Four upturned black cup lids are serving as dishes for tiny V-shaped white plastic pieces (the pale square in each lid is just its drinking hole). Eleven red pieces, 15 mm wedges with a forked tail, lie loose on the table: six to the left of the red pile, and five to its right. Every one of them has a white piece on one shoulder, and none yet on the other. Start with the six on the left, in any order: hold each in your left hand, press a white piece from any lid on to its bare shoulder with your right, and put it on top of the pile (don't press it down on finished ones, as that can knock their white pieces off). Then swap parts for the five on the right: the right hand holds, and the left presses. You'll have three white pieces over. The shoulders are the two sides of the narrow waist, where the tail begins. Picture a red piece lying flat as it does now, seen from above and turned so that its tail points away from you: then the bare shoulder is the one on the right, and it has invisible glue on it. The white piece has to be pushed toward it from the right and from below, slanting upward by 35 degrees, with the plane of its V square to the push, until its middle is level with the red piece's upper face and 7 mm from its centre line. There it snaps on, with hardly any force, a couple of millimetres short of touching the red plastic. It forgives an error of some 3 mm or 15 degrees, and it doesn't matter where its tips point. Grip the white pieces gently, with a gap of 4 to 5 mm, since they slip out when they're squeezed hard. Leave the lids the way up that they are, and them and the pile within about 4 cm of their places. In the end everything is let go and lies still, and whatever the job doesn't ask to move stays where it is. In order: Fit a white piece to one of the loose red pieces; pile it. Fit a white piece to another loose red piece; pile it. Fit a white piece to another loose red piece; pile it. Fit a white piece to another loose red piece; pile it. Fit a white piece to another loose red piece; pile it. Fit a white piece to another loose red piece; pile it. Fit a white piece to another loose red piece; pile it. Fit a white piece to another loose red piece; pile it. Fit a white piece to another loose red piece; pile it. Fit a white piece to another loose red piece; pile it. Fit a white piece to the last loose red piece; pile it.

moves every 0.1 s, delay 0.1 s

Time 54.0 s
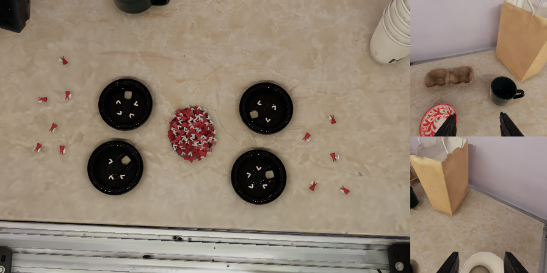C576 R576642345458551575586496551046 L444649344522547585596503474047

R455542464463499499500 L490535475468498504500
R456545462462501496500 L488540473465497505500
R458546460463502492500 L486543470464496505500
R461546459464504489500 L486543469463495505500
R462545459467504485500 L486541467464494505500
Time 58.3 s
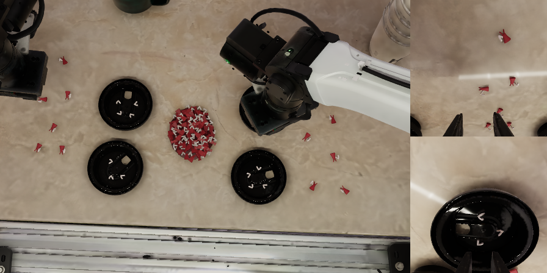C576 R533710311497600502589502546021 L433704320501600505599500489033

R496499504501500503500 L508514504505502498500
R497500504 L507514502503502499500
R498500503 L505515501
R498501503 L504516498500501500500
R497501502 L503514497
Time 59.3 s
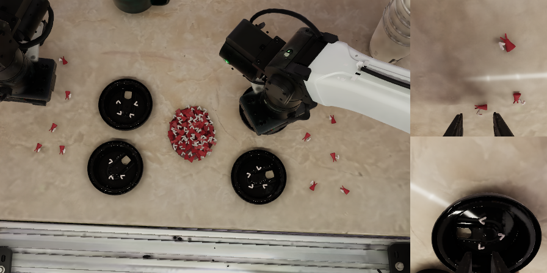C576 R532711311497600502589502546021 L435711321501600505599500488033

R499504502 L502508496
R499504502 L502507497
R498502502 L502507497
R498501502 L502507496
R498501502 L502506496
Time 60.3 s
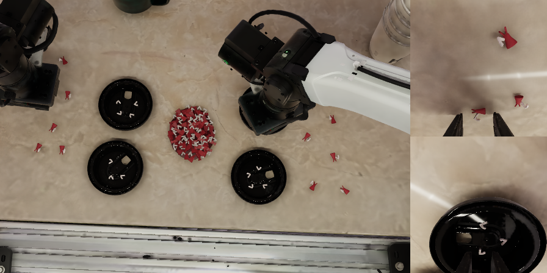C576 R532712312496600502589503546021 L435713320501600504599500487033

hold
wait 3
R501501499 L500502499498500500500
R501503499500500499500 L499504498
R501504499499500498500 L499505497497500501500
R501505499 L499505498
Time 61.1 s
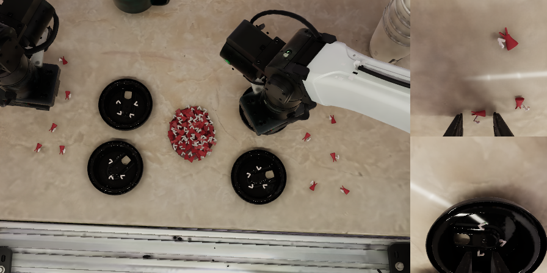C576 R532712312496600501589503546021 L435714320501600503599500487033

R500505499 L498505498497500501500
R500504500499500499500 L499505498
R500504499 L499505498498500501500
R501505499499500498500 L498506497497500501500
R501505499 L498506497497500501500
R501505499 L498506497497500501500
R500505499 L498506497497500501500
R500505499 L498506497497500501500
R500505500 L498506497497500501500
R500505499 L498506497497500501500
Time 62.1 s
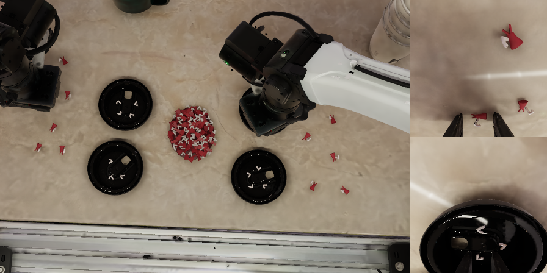C576 R533713311497600500589502546021 L435715319500600502599500487033

R500505499 L498506497497500501500
R500505499 L498506497497500501500
R500505499 L498506497497500501500
R500505499 L498506497497500501500
R500505499 L498506497497500501500
R500505499 L498506497497500501500
R500505499 L498506497497500501500
R500505499 L498503497497500501500
R500505499 L498501498
R500505499 L499499499
R500505499 L500497500499500501500
R500505499 L500496502
R500505499 L501495503501501500500
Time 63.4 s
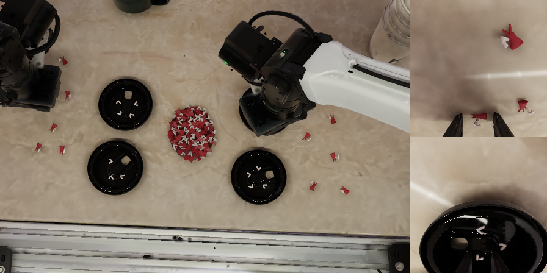C576 R533713311498600500589502546021 L435715319500600502599500487033

R500505499 L502494505
R500505499 L503494506503502499500
R500505499 L503494506502502499500
R500505499 L503494506502502499500
R500505499 L502494505
R500505499 L502494505
R500505499 L503494506
R500505499 L503494506
R500505499 L502495506
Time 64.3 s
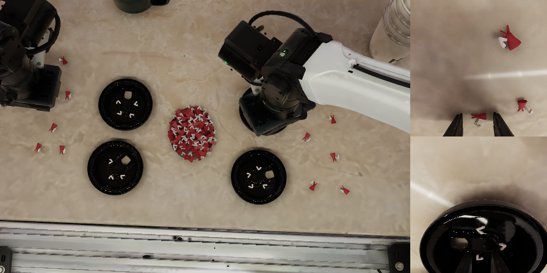C576 R533713311498600500589502546021 L435715320500600503599500486033

R500505499 L501497503
R500505499
R500505499
R500505499
R500505499
R500505499
R500505499
R500505499 L500499499
R500505499 L499499498
R500505499 L499499498
R500505499 L499499498
R500505499 L499499498
R500505499 L499499498
R500505499 L499499498
R500505499 L499499498
R500505499 L499499498
R500505499 L500499498
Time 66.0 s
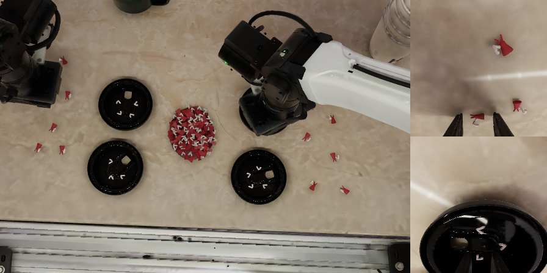C576 R533713311498600500589502546021 L436714321501600504599500485033

R500505499 L499500498
R500505499 L499501498
R500505499 L499502497
R500505499 L499502498
R500505499 L499502498
R500505499
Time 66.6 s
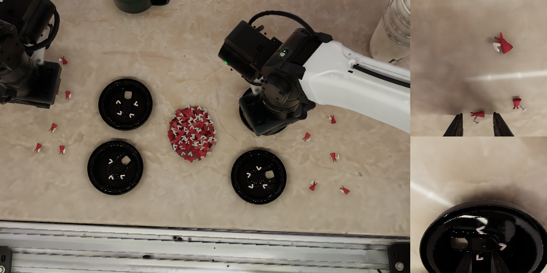C576 R533713311498600500589502546021 L436714321501600504599500485033

R500505499
R500505499
R500504499 L500504499499500501500
R500503499 L499507498498500501500
R500503499 L499509497497500502500
R500503499 L499511497496500502500
R500503499 L499510497496500502500
R500503499 L500510497496500502500
R500503499 L500509497497500501500
R500503499 L500509498497500501500
R500503499 L500509498497500501495
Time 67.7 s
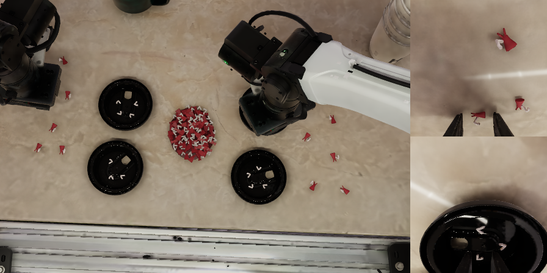C576 R533713311498600500589502546021 L435714320500600503599500485033

R500503499 L500509498497500501495
R500503499 L500508498498500501492
R500503499 L500505499499500501495
R500503499500500500486 L500505499499500501485
R500503499500500500486 L500505499499500501487
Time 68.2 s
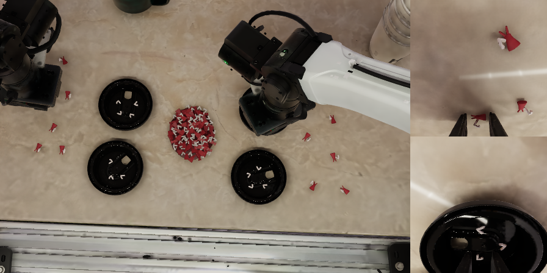C576 R533713312498600500589502546015 L435715320500600502599500485020

R500504499500500500492 L500505499499500501491
R501504499 L500505499
R500504499 L499505499
R501503499 L499505499
R501497499 L500498500499500500500
R501491499499500499500 L500491500500500500500
R501475498 L502481501501501499500
R500458499 L503470502502502499500
R498452500501500502500 L513465505506508495500
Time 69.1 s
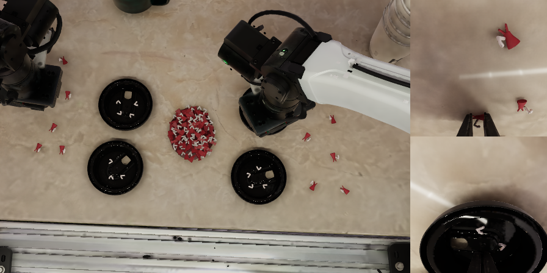C576 R533712311499600499589501546005 L435715319499600500599501484013

R496450502502501505500 L523461509512515491500
R495458503505502512500 L537464512520526485500
R491460506507504520500 L549466515526534481500
R484460512511505529500 L556472517531540479500
R479462517513506535500 L561474520534544479500
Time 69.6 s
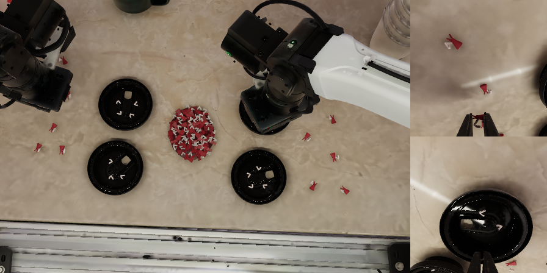C576 R533705311491600500589508545005 L446708319512599512591494458013

R472464521515505540500 L564473524538546479500
R467463524516504542500 L567468528541547478500
R464460525517503544500 L569464529545546478500
R461456528519502545500 L571460530548546478500
R460453528520501546500 L572457529551546478500
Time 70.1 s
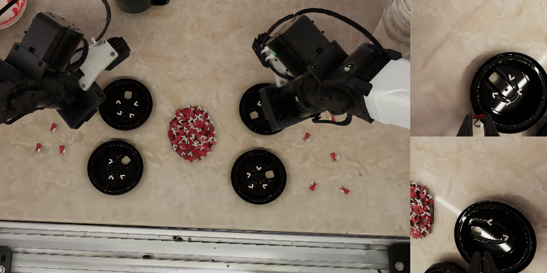C576 R530705314456589512583535542005 L466708321542586528556500417013

R460449529521499546500 L573456528553545479500
R460445529523498546500 L572458527555544480500
R460441530524496546500 L571460523556542481500
R458441529524495543500 L567458521555538481500
R457443529524495540500 L564454520554535481500
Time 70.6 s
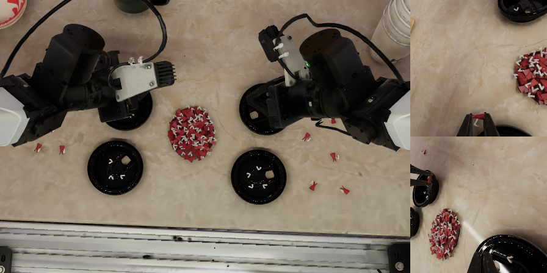C576 R522702320425561525564558551005 L489706326572560534513537408013

R459452525520495532500 L554453517546527483500
R464458520517496526500 L546451517538520484500
R471458516513497520500 L535449516529513486500
R475458513511498516500 L526451514522508487500
R481458511509498513500 L517458511516506490500
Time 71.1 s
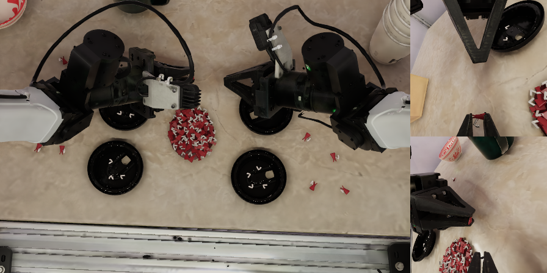C576 R514702325414542529551563559005 L501704328585542532498563423013

R483459509508498511500 L513465508512504491500
R484461508508498510500 L511468507510504492500
R485463507507498509500 L510469507509503492500
R486464507507499509500 L510469507509503493500
R486464506507499509500 L509472507508502493500
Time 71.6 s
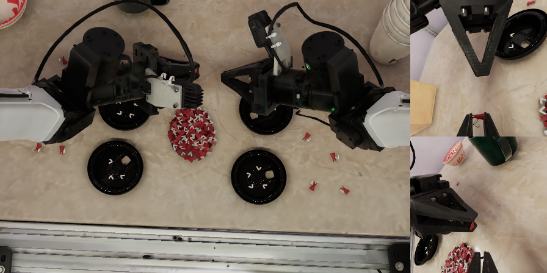C576 R513700327413539530549563560005 L503701329587538532498567426013

R488467505506499508500 L506478505506501495500
R491475502505499506500 L502485502504501497500
R495482500503499504500 L500491501
R498487500502499503500 L499493501
R500492500 L499494501
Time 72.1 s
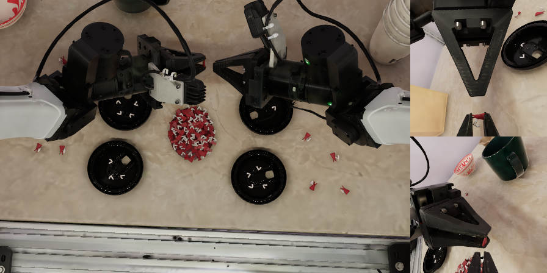C576 R510692328410532531544563564005 L505697330589533531499571429013

R501498500 L499494501
L499496501
R501502501 L499498501
R501502501
R501502501 L499503500
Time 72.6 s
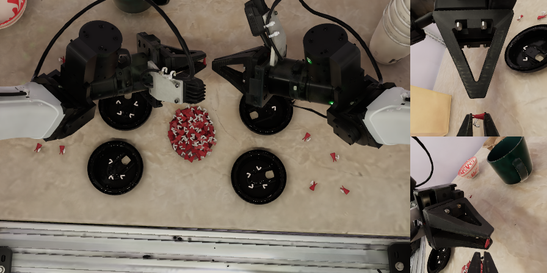C576 R509691328410531530543563565005 L505695330590531532500572430013

R501502501 L499503500
R501502501 L499503500
R501502501 L500503500
R501502501 L500502500
R501502500 L500502500
R501502500 L499502500
R501502500 L499502500
R501502500
R501502500
R500502500
R500503501
R499503501
R499503502
R498504502
R498505502
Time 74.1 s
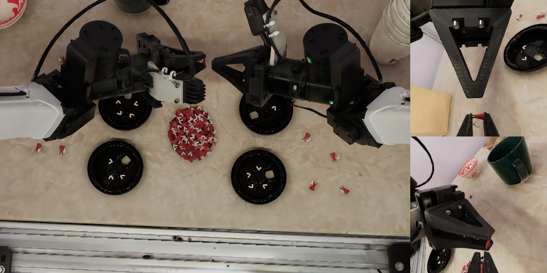C576 R509690328410530530543563565005 L505695330589532532500571430013

R497506501
R497508501
R497509501
R498510502
R498511502
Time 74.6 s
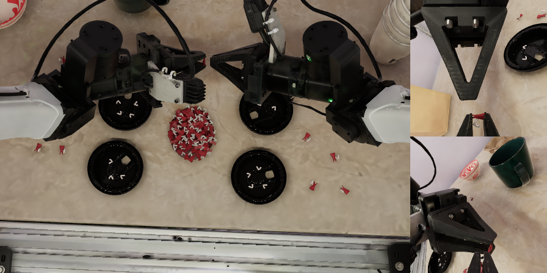C576 R508689329409529531542563565005 L505695330589532532500571430013

R498511501
R499511501
R499511501
R499511501
R499510500
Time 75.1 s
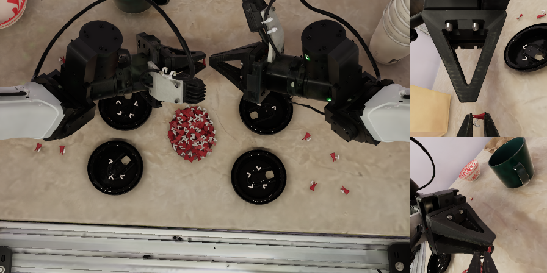C576 R508691329410530530543563565005 L505695330589532532500571430013

R500506500
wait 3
R499500500
hold
R498500500
R498500500
R497500500
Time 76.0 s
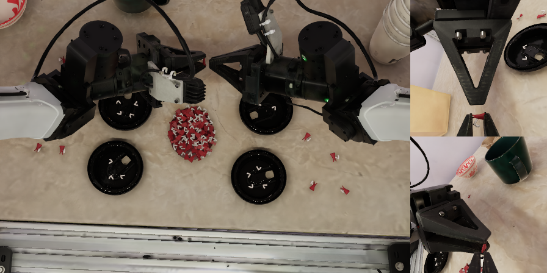C576 R508693329410531530543563564005 L505695330589532532500571430013

R497499500
R497499499
R497499499
R497500499
R497500500
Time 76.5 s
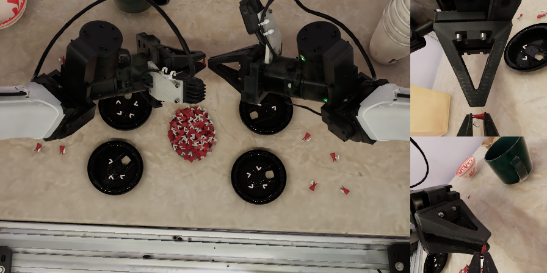C576 R508693329410531531544563564005 L505695330589532532500571430013

R498500500
R498500500
R497500500
R497500500
R496500500
R496500500
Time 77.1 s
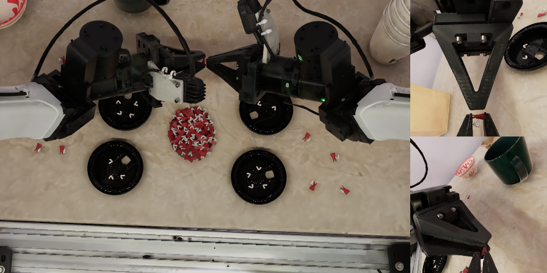C576 R507693330410531531544563564005 L504695330589532532500571430013

R495500500
R495501501
R496500500
R497500500 L502499499
hold
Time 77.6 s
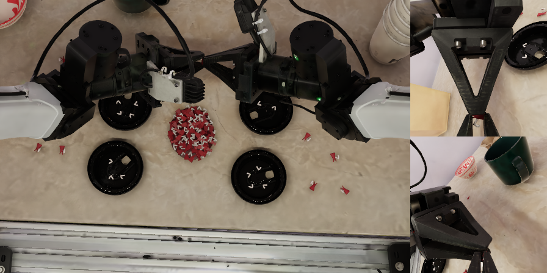C576 R506694330410531531544563564005 L504696330589532532500571429013

hold
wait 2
R500499499500500500516
R500499499500500500516
R500499499500500500511
hold
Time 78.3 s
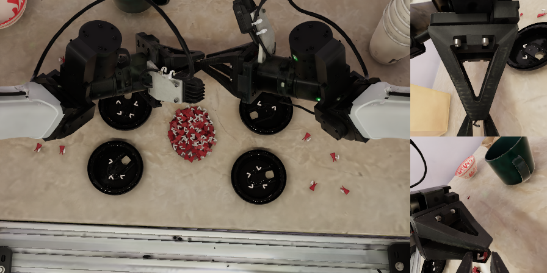C576 R505694330410531530544563564020 L504695330589532532500571430013

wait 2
R503498499
R505497498
R513497496500501498500
R521495493500501496500 L500501500
R528498491499502489500 L499502496498500505500
R530500491499502483500 L499502492497500509500
R531507493498502476500 L497503486496501516500
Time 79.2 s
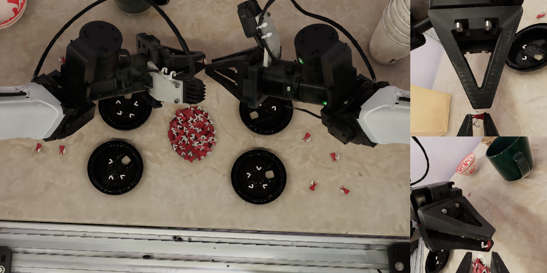C576 R509691327411535530546562564020 L504697329589535531498570429013

R533517492496502470500 L496499483496502522500
R533522493496500465500 L495497481497503526500
R532521492496499463500 L492502479496504530500
R534521490496497462500 L487512475495506534500
R535522486495495461500 L483519472493507537500
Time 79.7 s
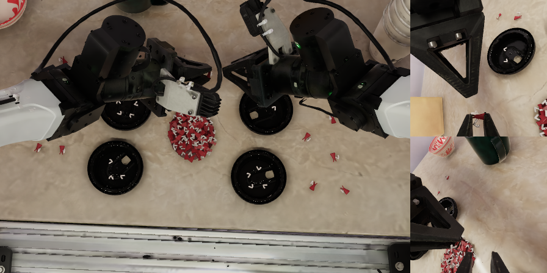C576 R516694327429563530566545561020 L507693322580555525477566429013

R536522482494492460500 L480519471494508539500
R537522481493490459500 L479517470494509539500
R539527480492488458500 L477517469495511540500
R542532478490487457500 L475521468494513541500
R543534477489486458500 L472528467493514543500
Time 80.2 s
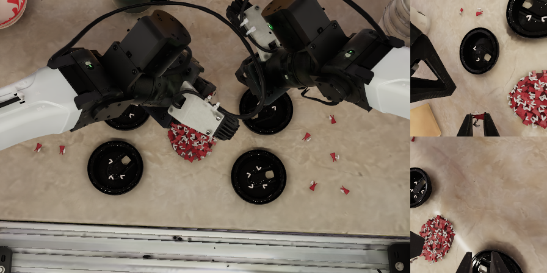C576 R522696325456587522573520566020 L508692314558580517447553434013

R542531477488486460500 L469531466493515545500
R538528479489488467500 L468528468493516543500
R534525481489490473500 L467523470494516540500
R529521483491493480500 L467525476494513534500
R522516486492495486500 L466527480493509530500
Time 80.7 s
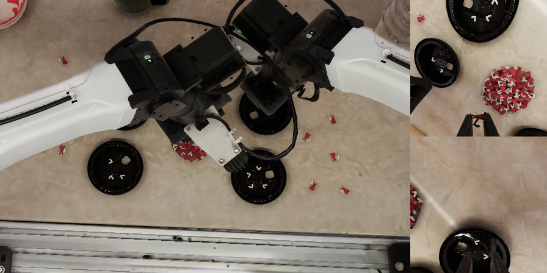C576 R529705321484598509569504573020 L506697305526596507420525446013

R517511489494496490500 L468531485493506525500
R514508490495497492500 L472533489493503521500
R512506492496497493500 L476528491494502516500
R512505492496498493500 L480523493495502513500
R511504492496498494500 L483516494496502511500
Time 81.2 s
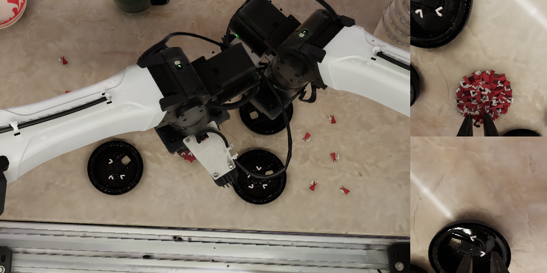C576 R531707320488599507568503573020 L502706302510599502415510448013

R511504492496498494500 L484513494496501510500
R511504492496498494500 L484513494496501510500
R509504493497498495500 L485511494496501509500
R507503495498498496500 L485509495497501509500
R504501497 L485508495497501508500
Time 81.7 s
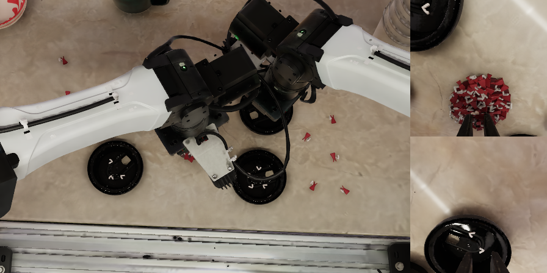C576 R533708319492600504567502574020 L501708302508600501415507448013

R502500498 L486507495497501508500
L486507494497501508500
L486507494497501508500
L487506495497501507500
L490504496498501506500
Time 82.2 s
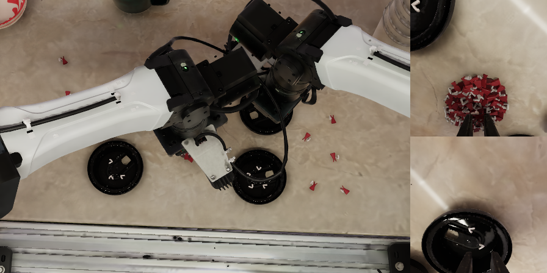C576 R533708318493600504566502575020 L499710301504600499414503448013

L493501498499501503500
L497499499
hold
hold
hold
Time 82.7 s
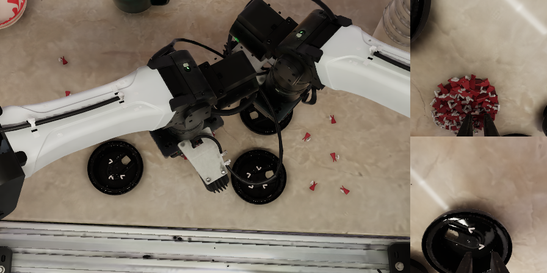C576 R533708318493600504566502575020 L498710301501600498414500449013

hold
L500499500500499500509
L500499500500499500509
L500499500500499500506
hold
hold
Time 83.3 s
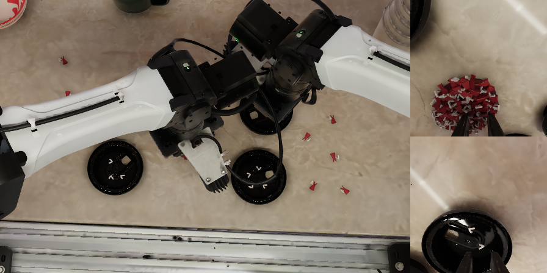C576 R533708318493600504566502575020 L498710301501600498414500449021

hold
R501501499 L500495500
R501502499499501500500 L500491500
R501503499 L501480500
R501503499498502499500 L502470501
R501504498 L496469506501495498500
R501504498498502499500 L487474509501489498500
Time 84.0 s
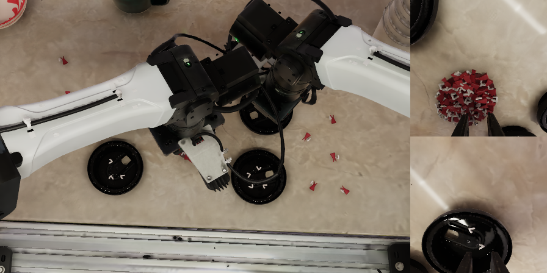C576 R533708318493600504566502575020 L498705301501600498414500449021

R500505499 L468483519501476498511
R500505498498502499500 L455486530502464496511
R501506498498502499500 L440491542503451495508
R501506498498502499500 L439493551505443493500
R500505498498502499500 L440496553506440491500
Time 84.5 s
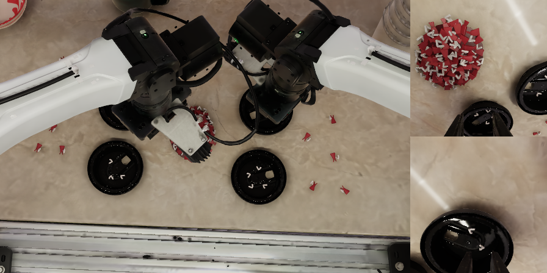C576 R533709318494600503566502575020 L480702311501600499441499420032

R500506498498503499500 L442497553507439491500
R501506498498503499500 L441498553507438491500
R501506498498503499500 L442498554507438491500
R500505498498502499500 L446505549506442492500
R501506498498502499500 L449511544504446494500
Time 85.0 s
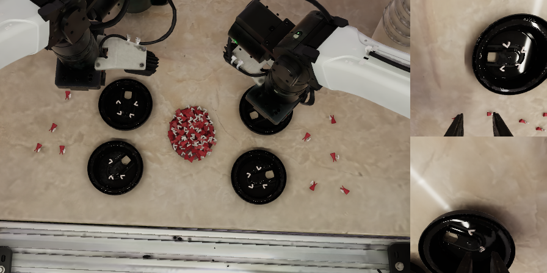C576 R534709318494600503567502574020 L455704330504600505511505401032

R500507498498502499500 L463519530501459496500
R500506498498502499500 L475525521498469498500
R500506498498502499500 L488529510496482500500
R500506498 L494530503495489501500
R500506499 L499520502497494500500
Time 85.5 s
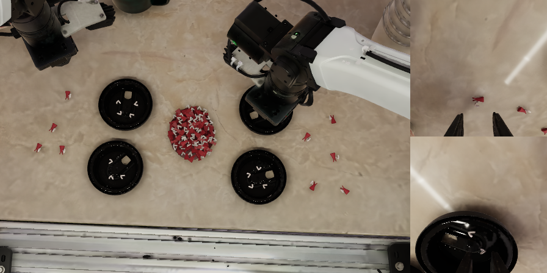C576 R534711317495600502567502574020 L444710337502600503546502411032

R500505499 L500512503500496499500
R500506499 L500510504
R500506499 L500511503500498499500
R500506499 L500511502
R500506498 L500511501
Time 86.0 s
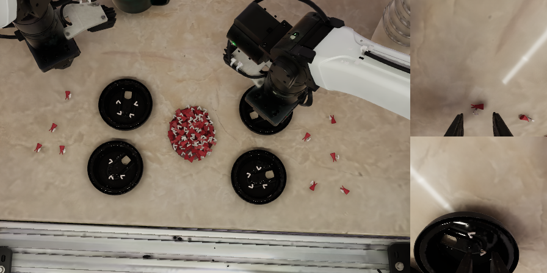C576 R534711317496600501567502574020 L444711338502600504547502412032

R501506498 L500511501
R501505498 L500510501
R501505498 L500510501
R501504498 L500509501
R500502499 L500506501
L500502501
